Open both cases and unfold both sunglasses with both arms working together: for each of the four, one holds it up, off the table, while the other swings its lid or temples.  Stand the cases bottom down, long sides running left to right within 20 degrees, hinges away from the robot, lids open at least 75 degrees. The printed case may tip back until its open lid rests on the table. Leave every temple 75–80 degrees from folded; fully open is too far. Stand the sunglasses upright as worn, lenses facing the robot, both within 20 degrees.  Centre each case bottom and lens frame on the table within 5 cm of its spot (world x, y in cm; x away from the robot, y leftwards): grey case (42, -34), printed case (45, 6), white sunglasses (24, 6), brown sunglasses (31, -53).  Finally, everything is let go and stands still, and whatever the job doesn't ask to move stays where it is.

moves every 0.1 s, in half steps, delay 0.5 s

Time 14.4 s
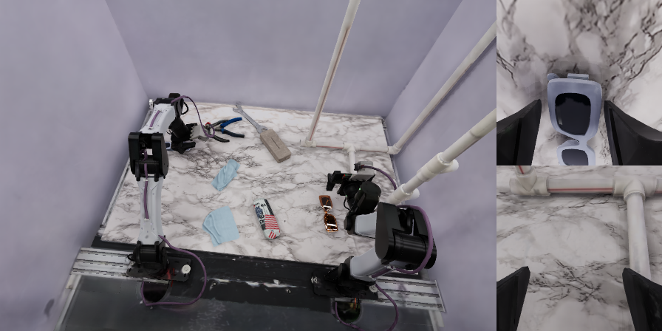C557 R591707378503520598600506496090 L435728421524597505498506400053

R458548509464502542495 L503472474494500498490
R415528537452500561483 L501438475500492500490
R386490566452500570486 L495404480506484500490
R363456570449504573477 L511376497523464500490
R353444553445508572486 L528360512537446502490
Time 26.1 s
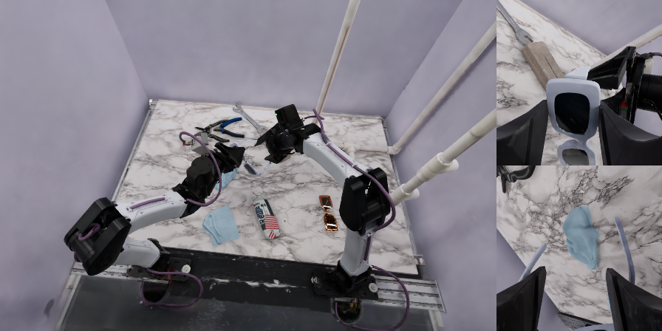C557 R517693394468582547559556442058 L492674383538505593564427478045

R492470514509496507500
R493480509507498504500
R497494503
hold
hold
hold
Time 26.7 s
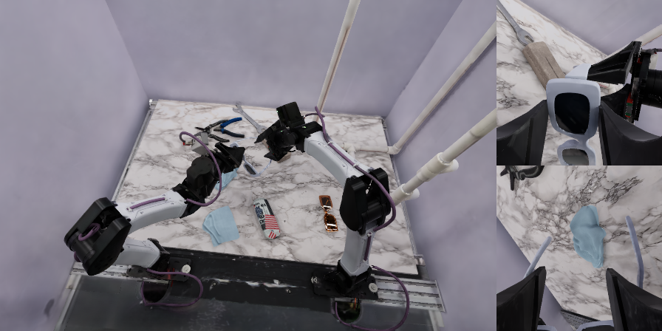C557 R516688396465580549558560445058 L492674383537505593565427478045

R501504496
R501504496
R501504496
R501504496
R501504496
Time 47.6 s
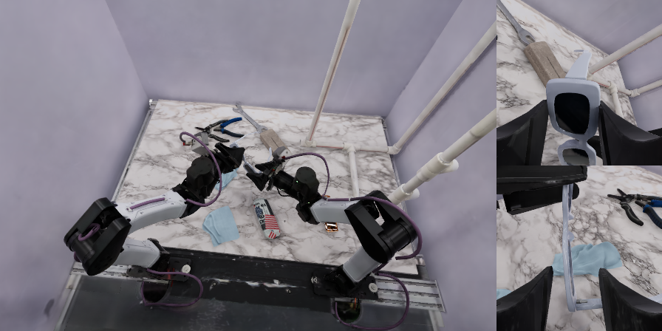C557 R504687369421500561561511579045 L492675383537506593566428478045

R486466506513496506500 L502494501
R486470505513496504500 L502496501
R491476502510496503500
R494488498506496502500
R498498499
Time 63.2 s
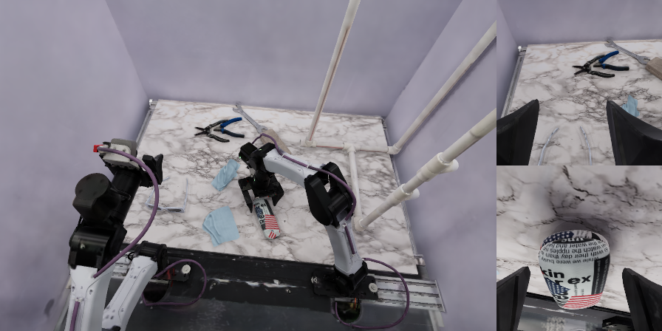C557 R514725351498599490595505530089 L435636352514502599599501486065

R501506490
R503506488
R503504490
R500500494
hold
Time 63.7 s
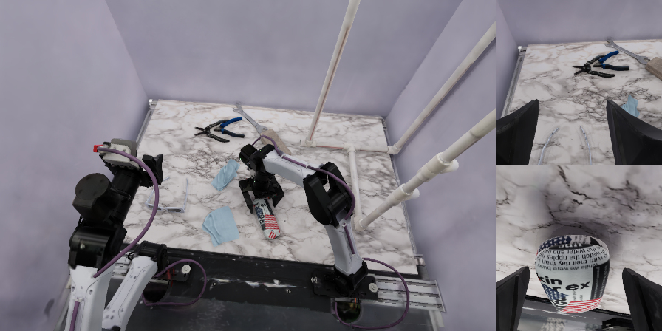C557 R515726351498599489595505530089 L435636352514502599599501486065

hold
hold
R499498502500500500460
R499498502500500500460
R499498502500500500460
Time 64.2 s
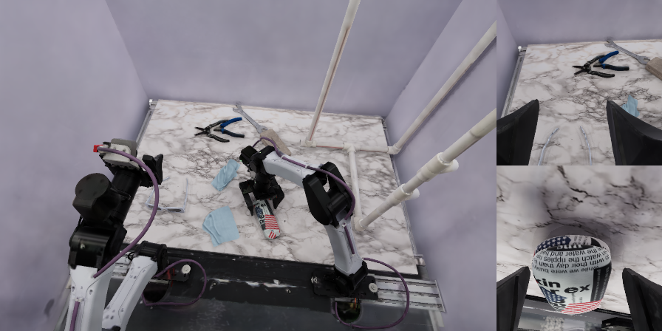C557 R515727349498599487595506530089 L435636352514502599599501486065

R499498502500500500460
R499498502500500500460
R499498502500500500460
R507480491497500497490 L528472512512514487500
R513464483491500493490 L555444526522528473500
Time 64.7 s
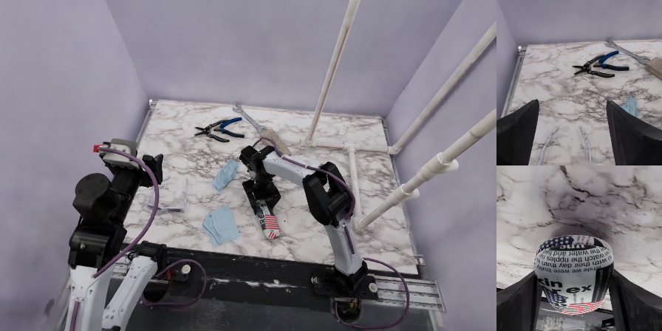C557 R515727349498599487595506531061 L435636352514502599599501486065

R507430483492496500490 L593428548526548459507
R498398485492490506490 L622428569523564453507
R485372488490480528490 L644444573516580450509
R477352485488472544490 L659456564514592450505
R479338486488462567490 L665472535509602451507
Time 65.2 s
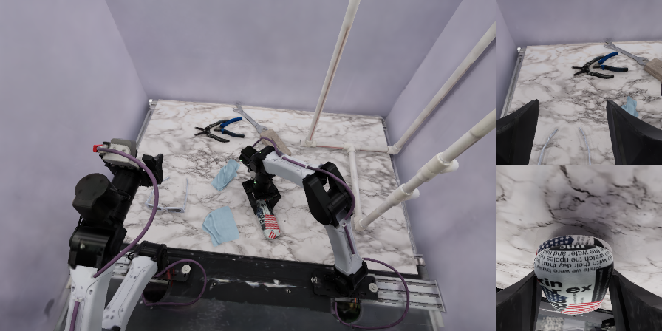C557 R515727349498599487595506531061 L436635352516500599599500484065

R480326488492456583490 L664478508509610453505
R482322491499452595490 L654500474504616462508
R477320492505450601490 L642520452502618471505
R475322493516448606490 L619560435492612483508
R472322495524450608490 L601588426486606492505
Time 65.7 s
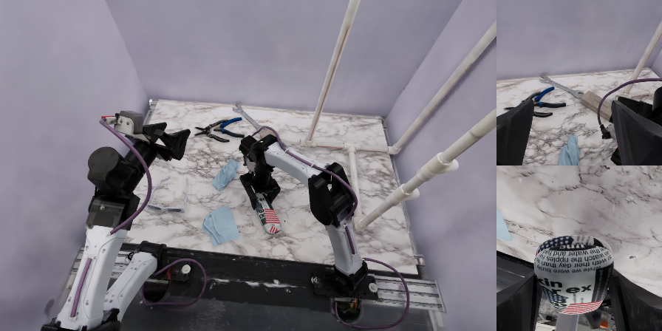C557 R511711350486597481589521540061 L459625368551482584580475446076

R478324498532454608490 L572592428482584499505
R481320503541458609490 L549574435485564502500
R488324507546464604490 L526540445493540502500
R494328507550470599490 L514516458498524499500
R498354501542478580490 L506508471498512499500
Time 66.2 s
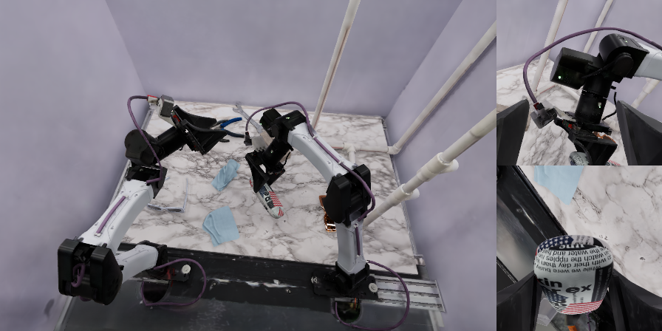C557 R509686353448581475559556558061 L484634371585474545532458415085

R499376496534484563490 L506512479496508501500
R497406487523488546490 L506518487491504502500
R495426480514492533490 L505520489491504502500
R496442478508494523490 L504516493491502502500
R498450479505496518490 L503508497494502500500
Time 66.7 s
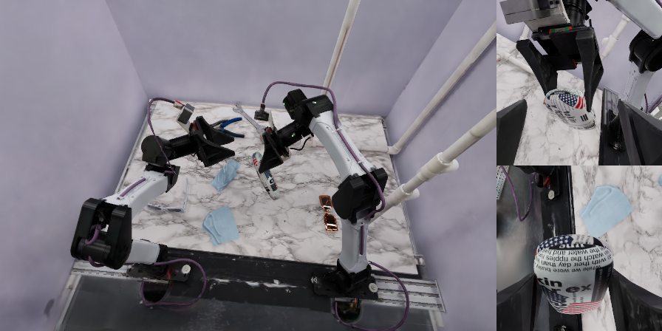C557 R509663359416550477514560579061 L491644364595476518505453412088

R499452481504496516490
R499452481504496516490
R499454481505498514490
R500464485503498511490
R500478492500500506490
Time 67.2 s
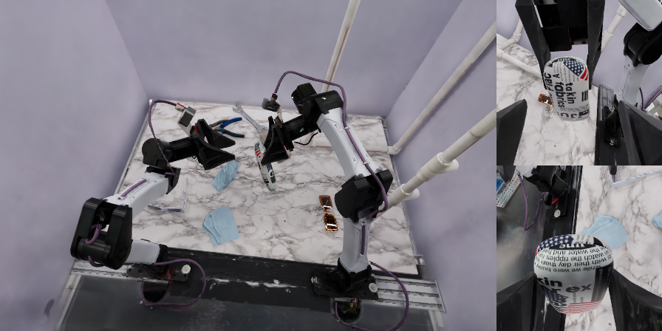C557 R509655360410537477500553585061 L492645362596476516502452412088

hold
R498512506
R498514508
R498514508
R498514508
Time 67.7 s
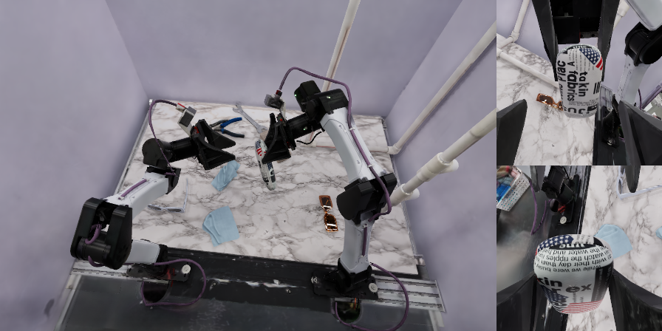C557 R509648357408532477495550586061 L492645362596476515502451413088

R498514508
R498514508
R498514508
R498512506
R498510506
R499506502
R501504502
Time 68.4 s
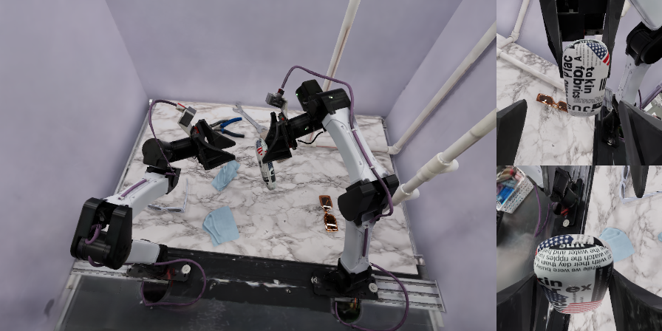C557 R509647356408530477495550586061 L492645362596476515502451413088

R502504501
R502504501
R502504501
R502504501
L511508505500492500500
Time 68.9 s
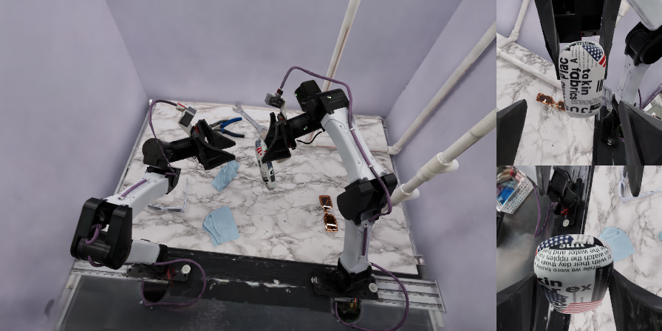C557 R509648357408530477495551586061 L492646362596476515502451413088

L520516510500486500500
L544528500499486502500
L558530487504486501500
L547520486508488502500
L544518483508490502500
L537512487508492500500
L535512485508494500500
L532510480508496500500
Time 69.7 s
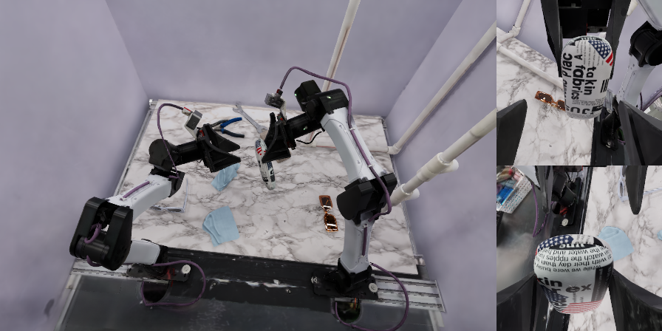C557 R509648358408531477496551586061 L497650362596478518504447415088

L519504491508496500500
L516504496508496500500
L513502497508496500500
L514504495506496500500
L516506494506498500500
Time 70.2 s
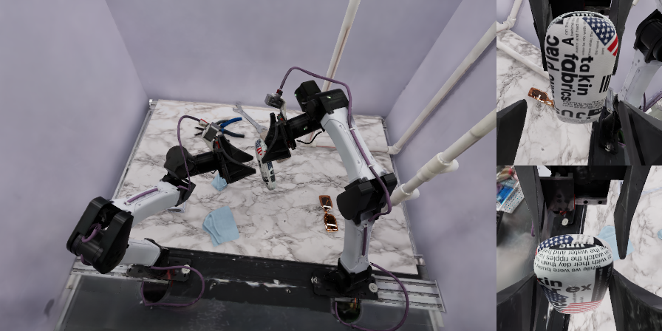C557 R509648358408531477496551586061 L507656356596481518505446416088

L514508495506498500500
L511504499506498500500
L509502496506498500500
L509498496509498498500
L507498498509498498500
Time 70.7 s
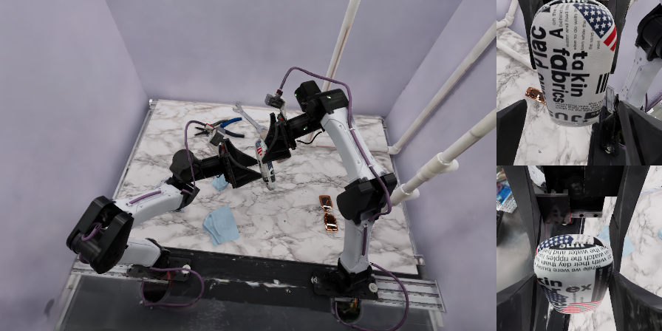C557 R509649357408531477496551586061 L511657354596481519506446416088

L504498501508498500500
L499494502509498498500
L499492502509498498500
L500492500509498498500
L500492500509500498500
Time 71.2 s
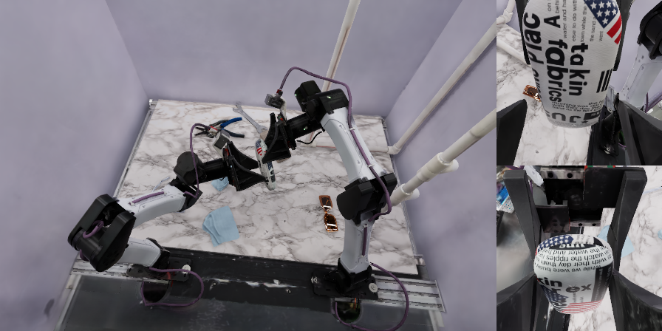C557 R509649357408531477496551586061 L513659353597482519506446416088

L500492500507500498500
L499492498505500497500
L499492498
L499492498
L499492498
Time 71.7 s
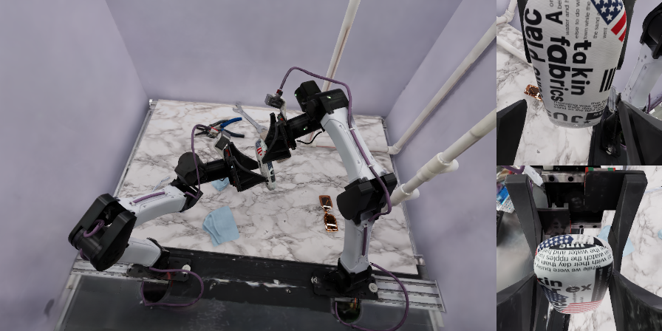C557 R509649357408531477496551586061 L513660353596483520508446416088

L501494498
L500496500
hold
hold
hold
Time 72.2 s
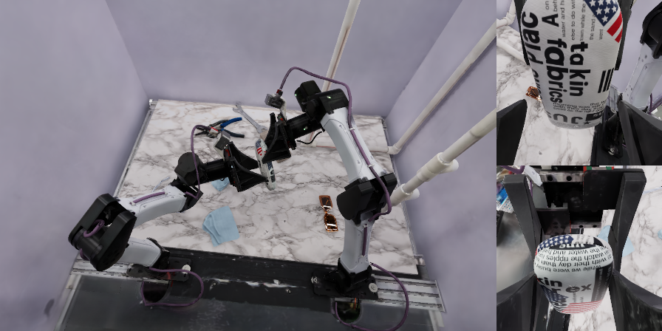C557 R509649357408531477496551586061 L513659353596482520507448415088

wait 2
L502500501
hold
L504500501
L504500501500500500460
L502500501500500500460
L502498501500500500460
L502498501500500500460
L502498501500500500460
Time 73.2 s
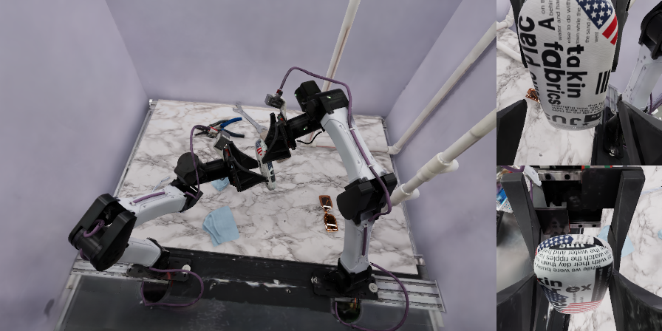C557 R509649357408531477496551586061 L513659353596481519507448415088

L502498501500500500460
R500500500502500501514
R500500500502500501505 L501498498
R500500500502500501510 L494498498
L488500499
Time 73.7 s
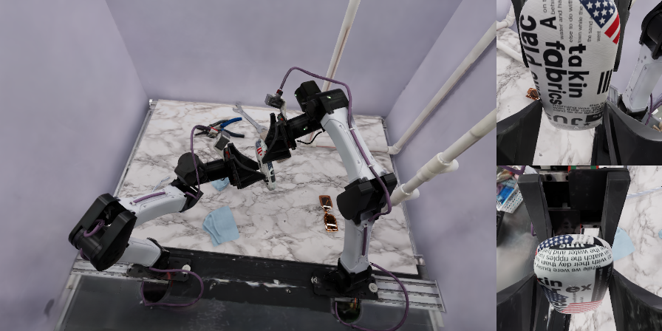C557 R509648357408531477496552585061 L513659353596481520507448415058

L485500500
L485502496
L480504497
L480502499
L482498497
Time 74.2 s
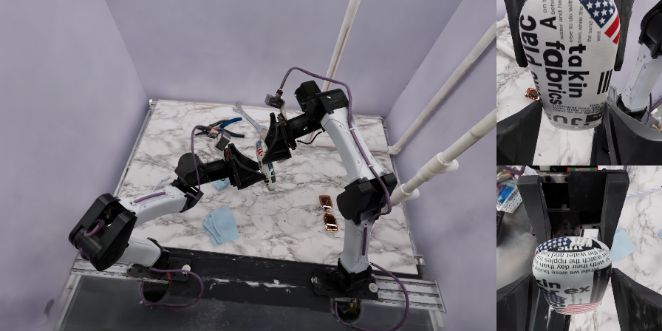C557 R509648357408531477496552585069 L514659353596481519507448415058

L485492496
R501496498 L487492494
R501496498 L487492494
R501496498 L487492494
R501496498 L489492495
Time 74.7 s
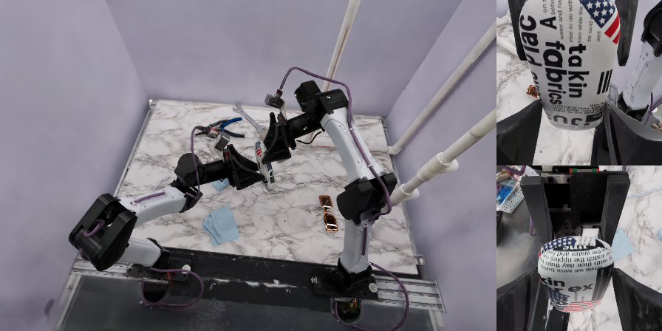C557 R509649358408531477496551586070 L513661353596482520508448415058

R501496498 L493492496
R501496498 L496496499
R501496498
R501496498
R501496498
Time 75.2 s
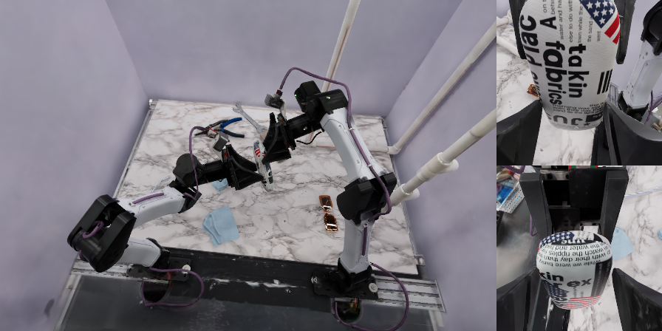C557 R509649358408531477496552586070 L512660353596482520508448415058

R501496498
hold
hold
hold
hold
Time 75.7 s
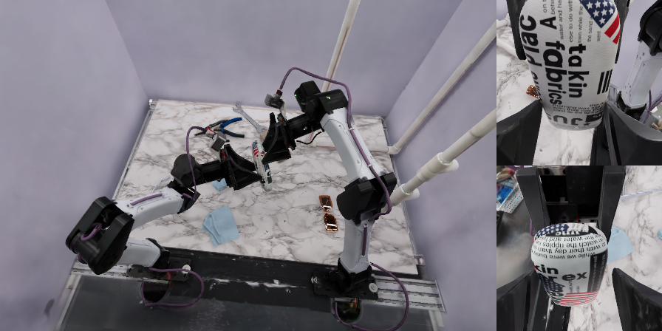C557 R509649358408531477496552586070 L511659352596481519507448415058

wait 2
L501504502
L501504504
L500504506
L500506506
L501504504
R500500500500500500460
R500500500500500500460
R500500500500500500460
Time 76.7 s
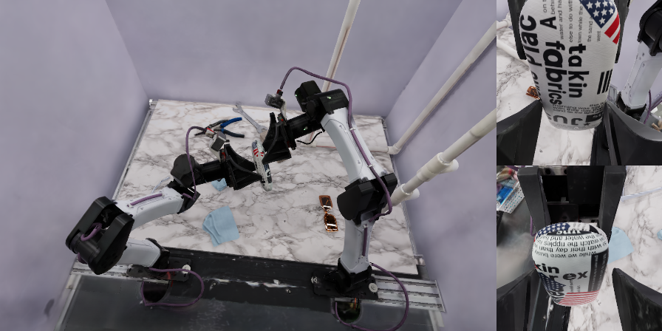C557 R509649357408531477496551586070 L511659352596481519507449414058

R500500500500500500460
R500500500500500500460
R498500499500500500460
R502502517507514491490
R504506536513530483490 L502500501
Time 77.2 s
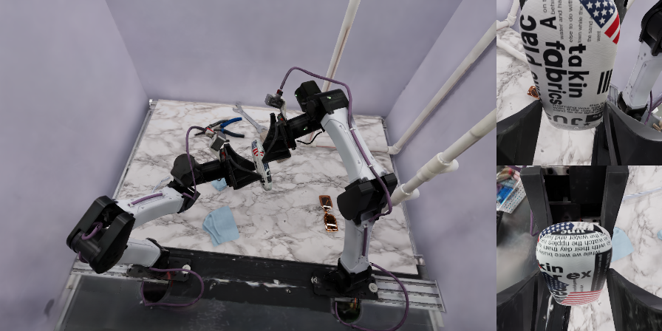C557 R509649357408531477496551586059 L511659353596481520507449415058

R516504531520548472490 L506500502502500501490
R526500528524562465490 L508498500
R535496524527572462490 L510494501506498500490
R538492527530576460490 L509492505507496498490
R541492532531580461490 L509494511504494499490
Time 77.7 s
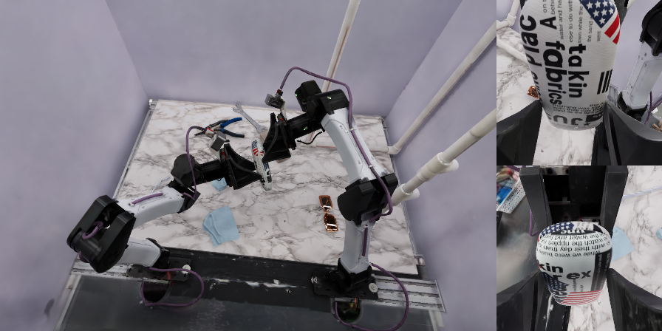C557 R510649358408532479498551586059 L511660353596481520507448415058

R544496535532584459490 L508496515502492499490
R549496534532586459490 L510498517500492500490
R551494533534588458490 L510498517500492500490
R553492527534588458490 L509498519500490500490
R555492526536588458490 L511500520500490500490
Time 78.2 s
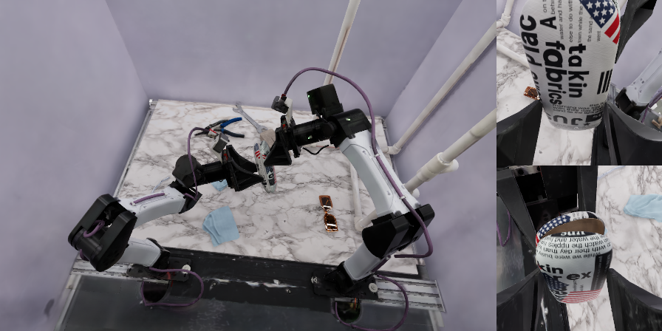C557 R513648355414550511533538587059 L512659351597480516504451413058

R558492522536588458490 L511500520498490499490
R562492517536590458490 L514500518498490499490
R559492510536588458490 L514500518496492501490
R560492502537588456490 L514498516498492501490
R545488502534580458490 L514496518498492499490
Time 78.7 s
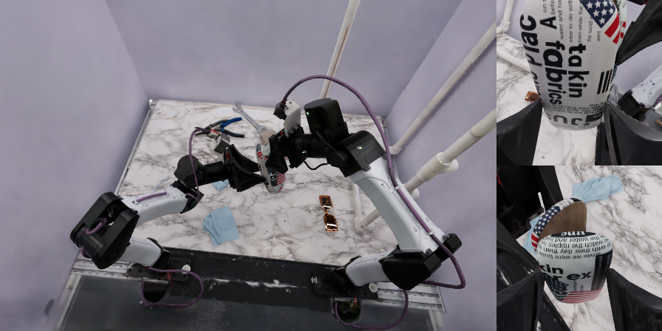C557 R517645353439562550571513569059 L514659351596478516504455411058

R533488501534574458490 L511496520498490499490
R521492506529560462490 L511498522496490499490
R513492506525546470490 L512498518496490501490
R512492508520532481490 L510496515496492501490
R512492509516522486490 L508494515498492499490
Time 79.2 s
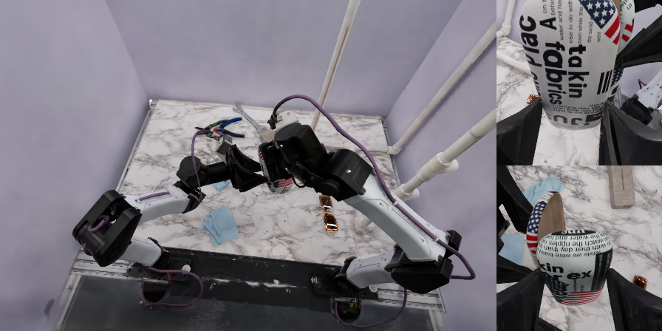C557 R520643350477558578592487536059 L516659351596477515504457410058

R512494509513514489490 L506496514498492501490
R509492511513512489490 L507494512498492499490
R509492511513512489490 L506494514498492499490
R508494510513512491490 L505496514498494499490
R506494510510510492490 L503496511
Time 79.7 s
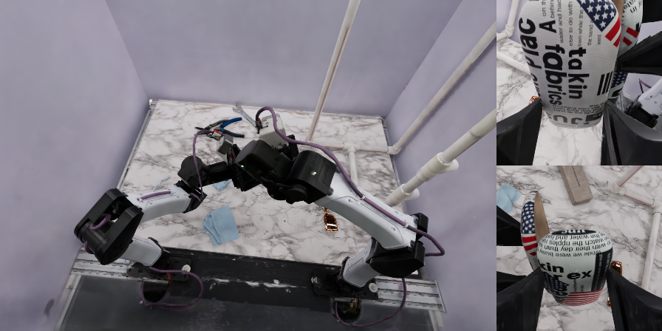C557 R520643350506551586595470511059 L516659352596477517505456410058

R504496509508506494490 L500498508
R503496505505504495490 L499498504
R503496503
R503496503
R502498501
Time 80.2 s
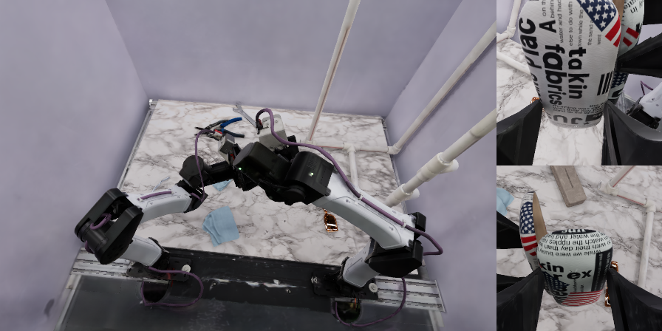C557 R521642350510548587595468507059 L517659352596477518507456410058

hold
hold
hold
hold
L501498498500500500514
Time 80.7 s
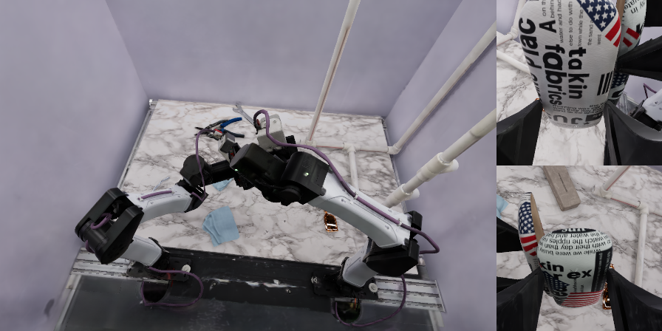C557 R521642351513546588594466504059 L517659353595477520508456411058

L501498498500500500508
L500500500500500500508
L499500496
R496500501 L499500496
R496500501 L499500496
R496500501 L499500496
R496500501 L498502491501504502512
R496500501 L495502488499506502512
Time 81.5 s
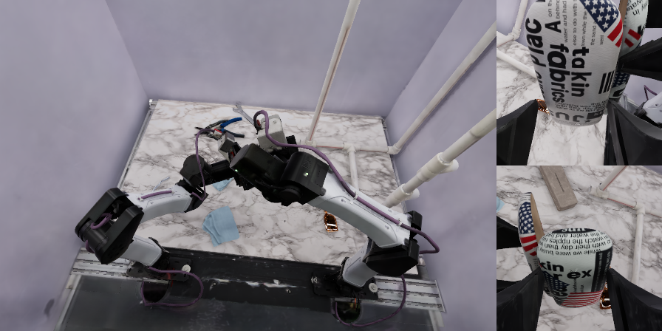C557 R522642351514545588594465503059 L517658354595477521509455411067

R491500502498492499490 L477526487492506508514
R484500504497488497490 L458548486484504514505
R482506503493476488490 L433570480470500525500
R479516500491466481490 L422590468457500534500
R479524500489456472490 L420580459452502539491
R482530499488448468490 L422572458448502540491
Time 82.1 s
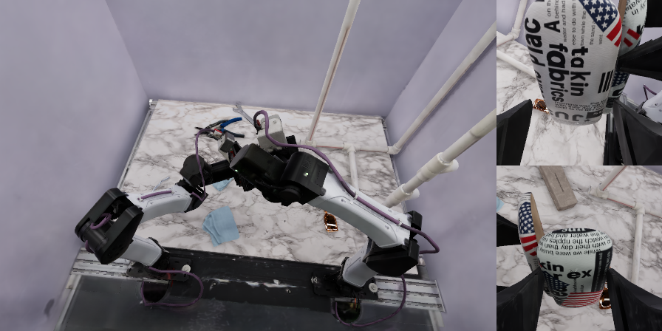C557 R522642351514545588593464503059 L517658354595477521509455411078

R481524501491444466490 L430564466444502538488
R481520503494442467490 L435556474444504538494
R475518508499440466490 L442536490447504535490
R471520509503438468490 L446518502450504532493
R466518511507436467490 L453512512453506529489
